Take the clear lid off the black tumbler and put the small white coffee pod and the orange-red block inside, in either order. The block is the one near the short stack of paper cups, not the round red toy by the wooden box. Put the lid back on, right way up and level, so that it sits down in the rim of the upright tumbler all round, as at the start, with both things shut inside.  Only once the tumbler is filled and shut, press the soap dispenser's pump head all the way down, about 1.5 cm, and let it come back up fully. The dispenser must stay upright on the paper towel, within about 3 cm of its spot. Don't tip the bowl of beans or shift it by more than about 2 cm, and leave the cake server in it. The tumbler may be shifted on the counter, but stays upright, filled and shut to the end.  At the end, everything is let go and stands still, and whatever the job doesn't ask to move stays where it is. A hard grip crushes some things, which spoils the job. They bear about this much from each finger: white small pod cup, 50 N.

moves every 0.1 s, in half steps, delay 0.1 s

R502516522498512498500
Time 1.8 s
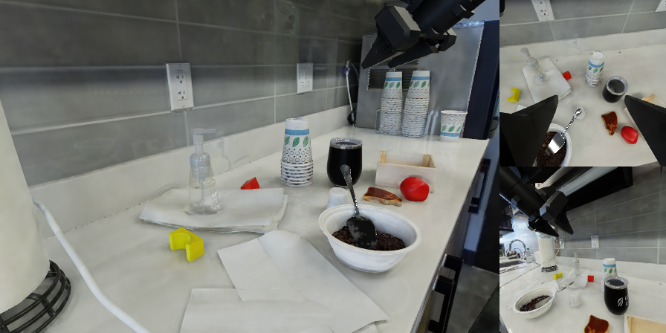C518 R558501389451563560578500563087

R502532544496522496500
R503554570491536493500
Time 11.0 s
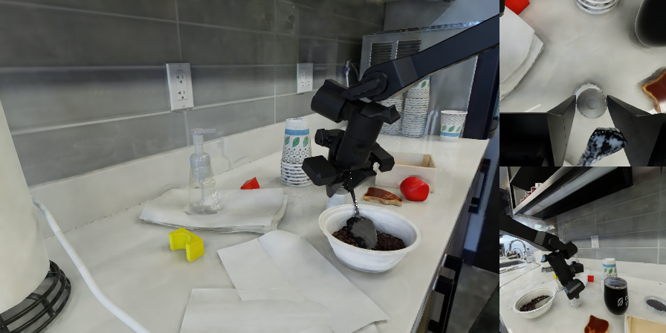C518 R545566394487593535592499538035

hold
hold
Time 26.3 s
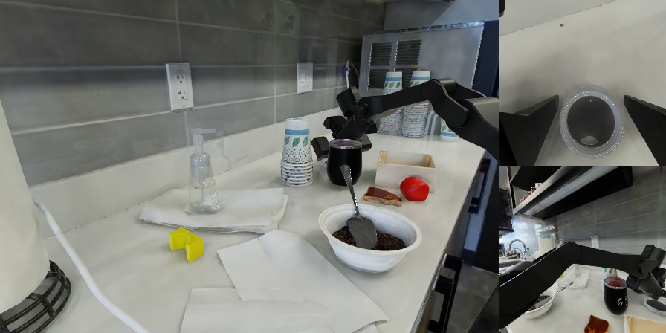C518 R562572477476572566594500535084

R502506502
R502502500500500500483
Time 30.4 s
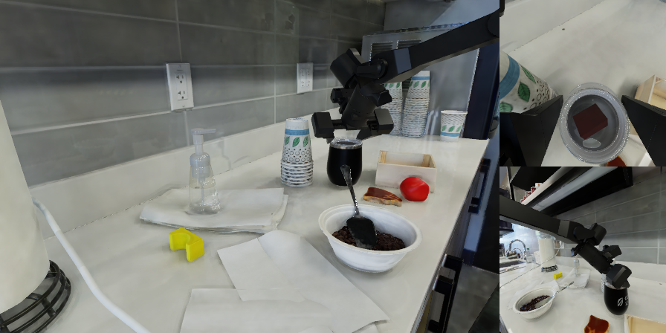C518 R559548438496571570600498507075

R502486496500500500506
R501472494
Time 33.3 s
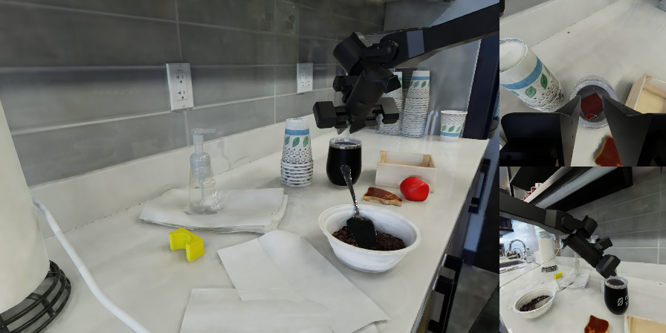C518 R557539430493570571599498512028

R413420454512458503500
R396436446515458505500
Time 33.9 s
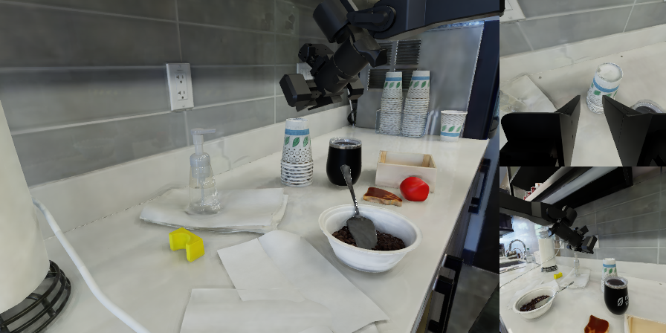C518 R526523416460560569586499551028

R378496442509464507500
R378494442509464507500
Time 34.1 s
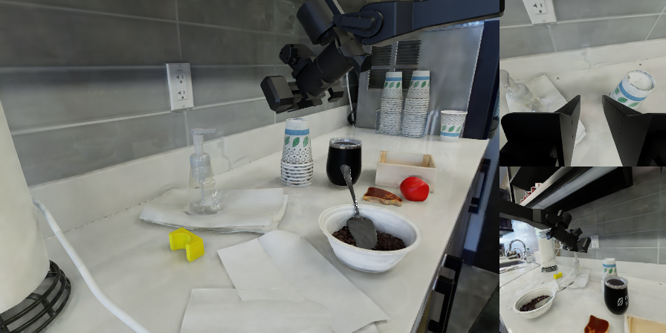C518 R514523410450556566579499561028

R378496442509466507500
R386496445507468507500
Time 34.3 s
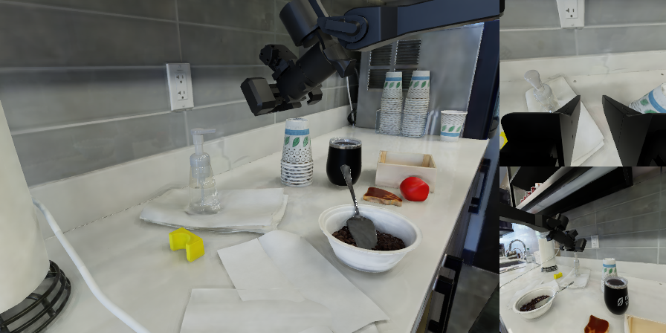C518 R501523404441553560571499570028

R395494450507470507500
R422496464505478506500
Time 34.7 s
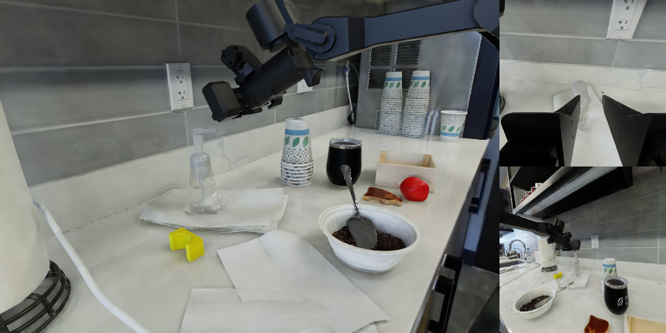C518 R482522395428548550557499582028

R492500497
hold
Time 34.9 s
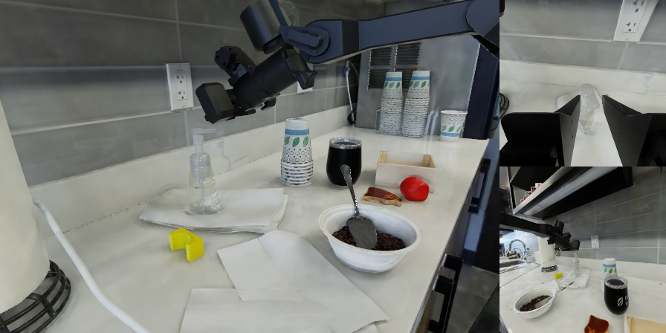C518 R480523394427547549555499583028

hold
hold
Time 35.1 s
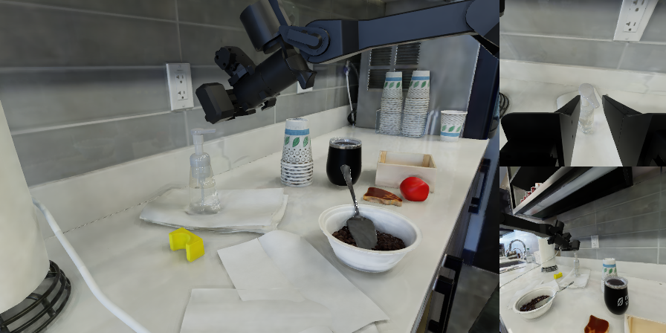C518 R480523394427548549555499583028

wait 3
R477504512500498502500
R454504527
R447506529502500504500
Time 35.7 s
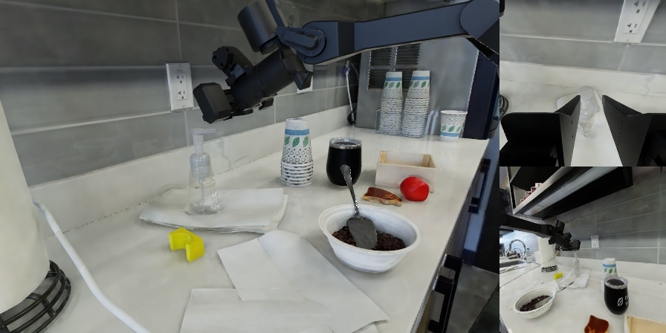C518 R477523396426547549555499584028

R450506527503500506500
R468516517502500504486
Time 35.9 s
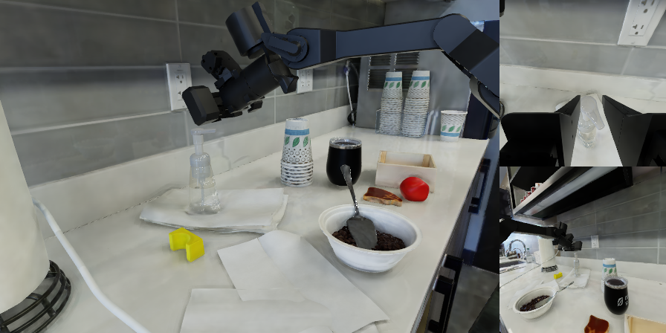C518 R472524399426546549555499584028

R483526510500500502486
R494532505500500500489
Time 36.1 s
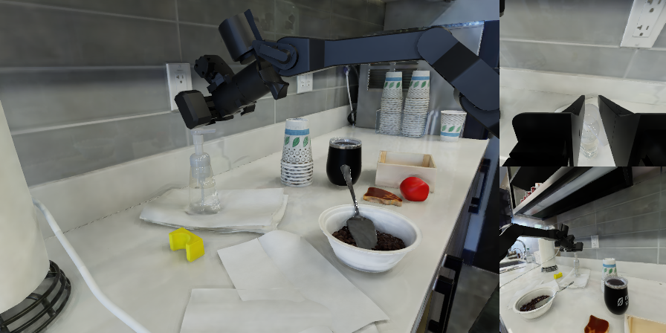C518 R469526400425545549555499584013

R498532502
R500532500500500500493
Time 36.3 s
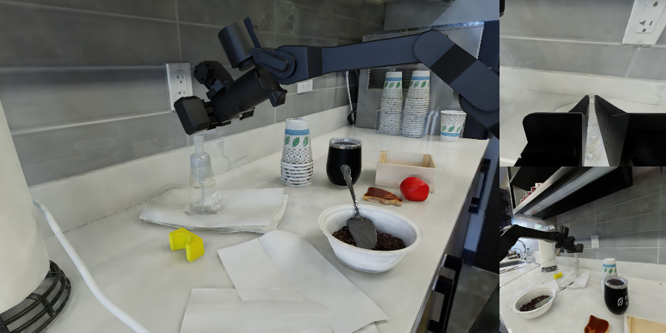C518 R469528400425543549555499584003

R500538500
R500542500
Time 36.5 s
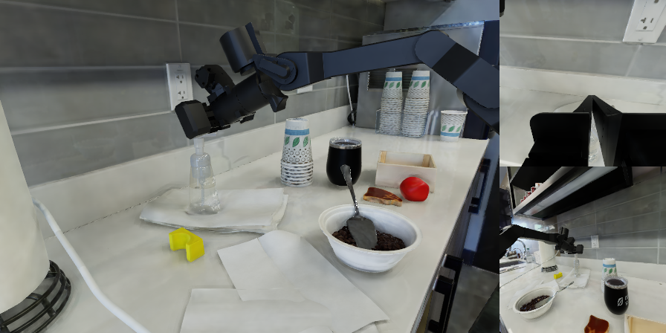C518 R469530400424543550555499584000

R500542500
R500530500
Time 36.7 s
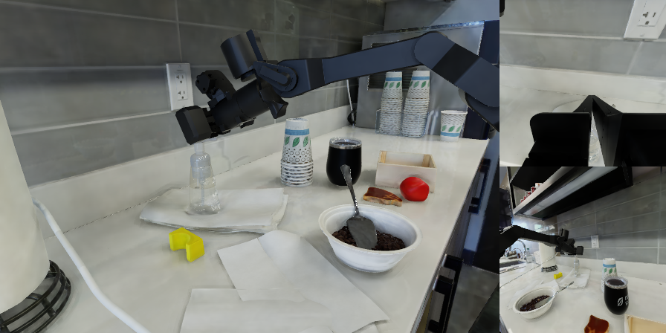C518 R469531400424541550555499584000

R500526500
R500522500
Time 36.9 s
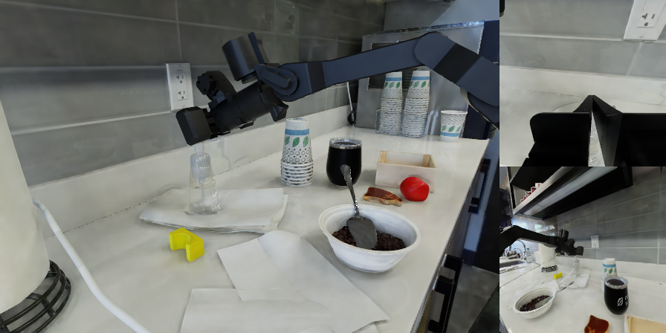C518 R469531400423540550555500584000

R502522500497500494500
R502524500497500494500
R500524500497500494500
R502522502
R502522502
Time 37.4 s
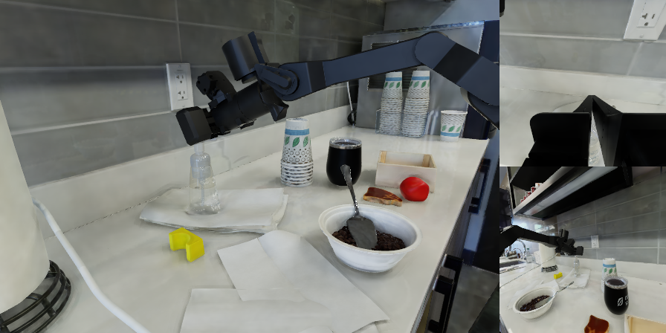C518 R469531400423540550555499584000

R500524500
R500506500
R502486502
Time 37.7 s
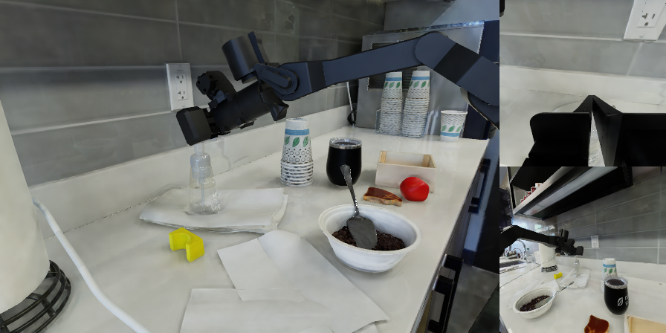C518 R469531400424541550555499584000

R500476500
R500466500
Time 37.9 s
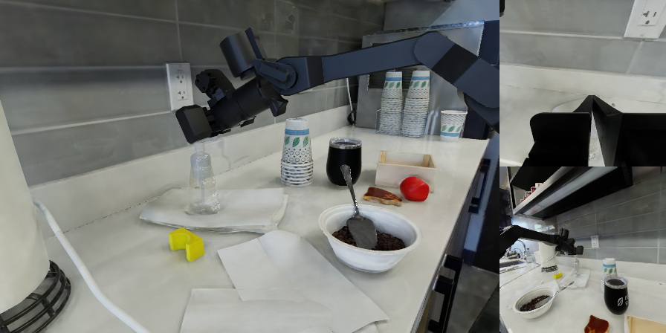C518 R469530400425543549554499584000

R502460498
R502464498
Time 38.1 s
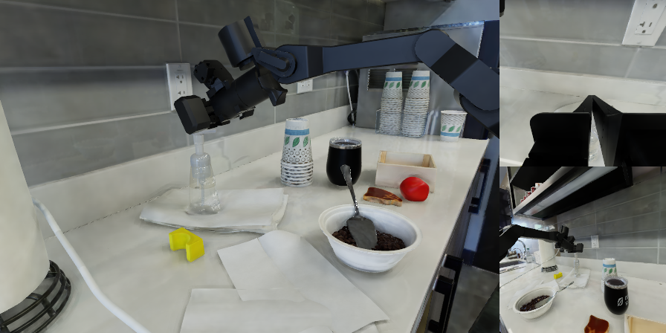C518 R469526400425544549554499584000

R517474488
R532476481
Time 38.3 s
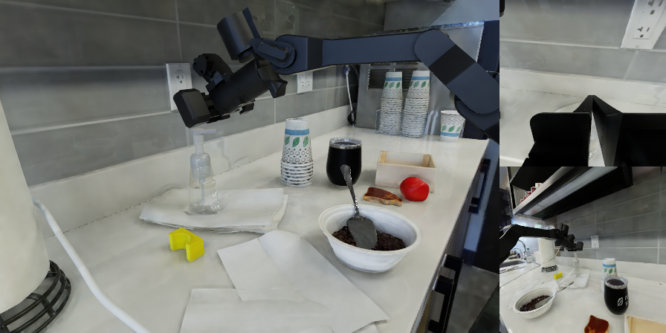C518 R469524400425545549554499584000

R549482467498500500514
R562478460498500500506
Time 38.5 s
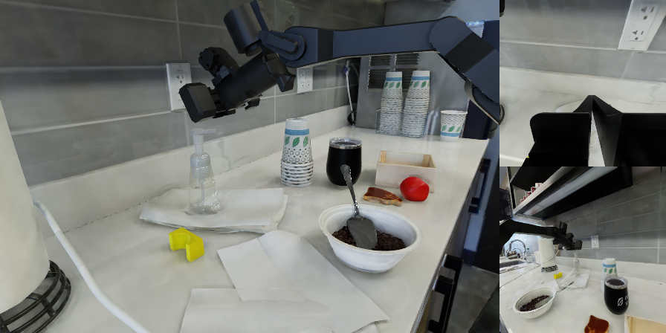C518 R473522398425545549554499584001

R555480462500500500540
R542484474500500502540
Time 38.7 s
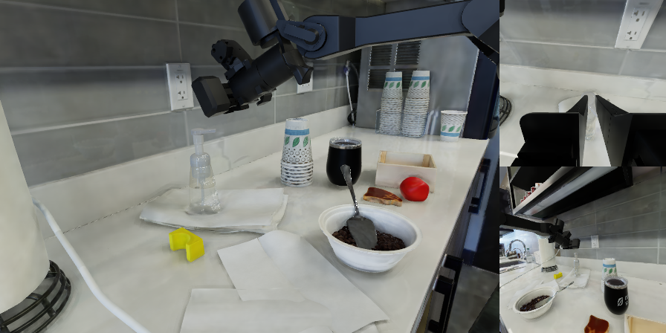C518 R479519393425545549554499584011

R521492486500500502540
R508498497500500500536
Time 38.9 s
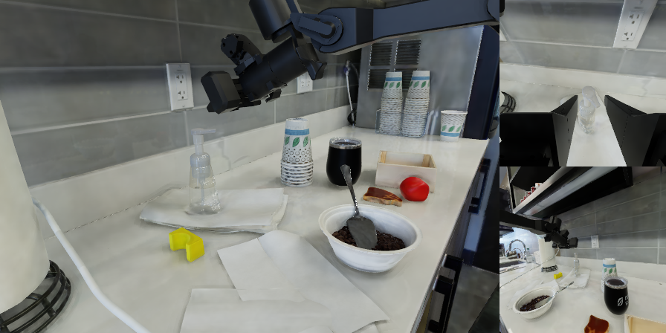C518 R483517391425544549554499584044

R502500502500500500516
R500500500500500500507
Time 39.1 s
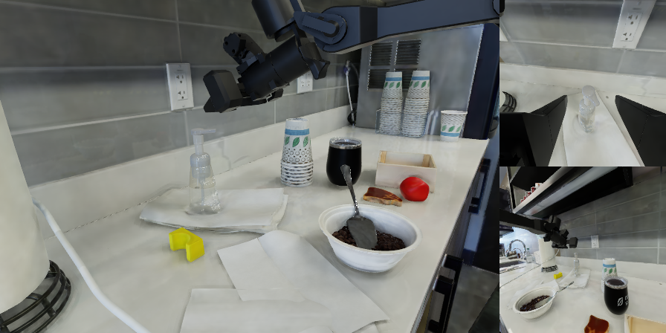C518 R483517391425544549554499584067

hold
hold
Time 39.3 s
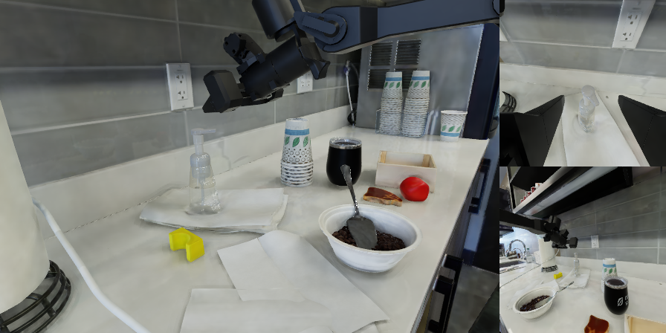C518 R483517391425544549554499584070

hold
hold
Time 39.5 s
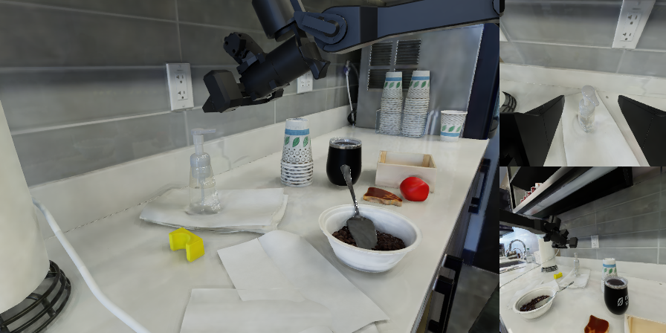C518 R483517391425544549554499584070

hold
hold
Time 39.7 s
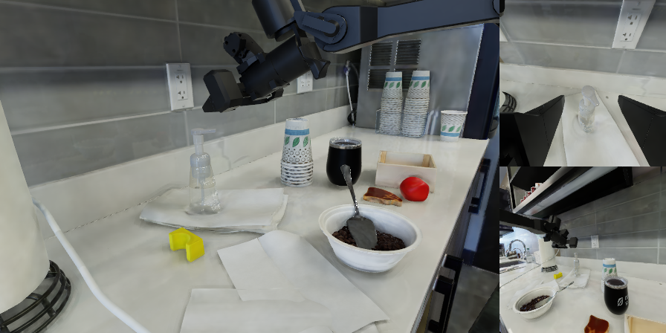C518 R483517391425544549554499584070

hold
hold
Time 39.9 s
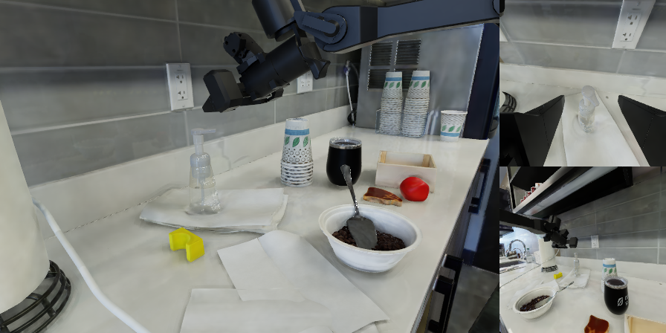C518 R483517391425544549554499584070

hold
hold
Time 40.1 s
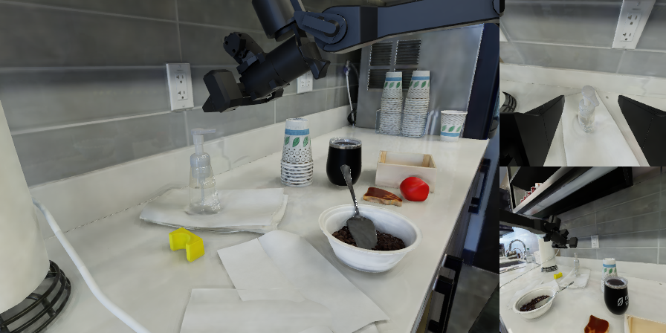C518 R483517391425544549554499584070

hold
hold
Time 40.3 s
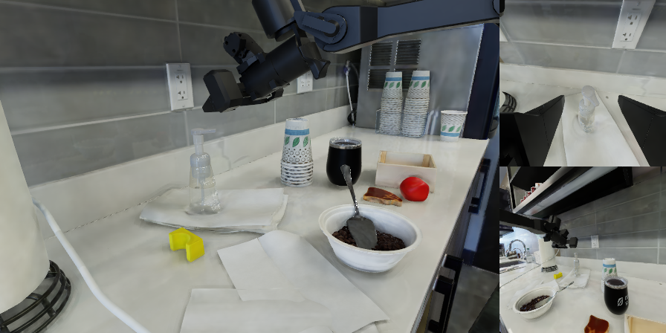C518 R483517391425544549554499584070

hold
hold
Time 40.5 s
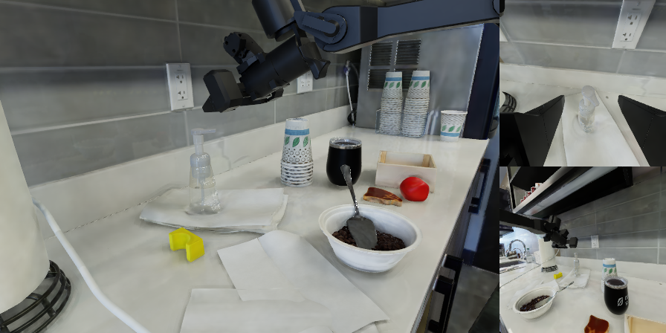C518 R483517391425544549554499584070

done
